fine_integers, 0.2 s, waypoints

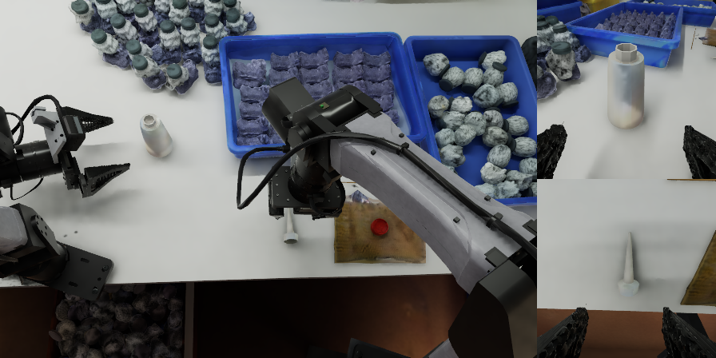R 193 -49 85, -16 -1 -99, 31 -95 -4, 59. L 214 284 59, 65 -71 -28, -73 -68 1, 94. Camera -3 -3 700, 36 2 -93, 30 -95 9
19266,-4856,8490,-30759,-4971,2529,5920,21356,28351,5872,20035,-8642,14953,9400

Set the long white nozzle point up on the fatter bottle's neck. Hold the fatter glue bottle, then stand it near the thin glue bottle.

18682,-5556,8093,-31154,-4921,2885,5836,21184,28016,6031,19439,-8369,15456,9400
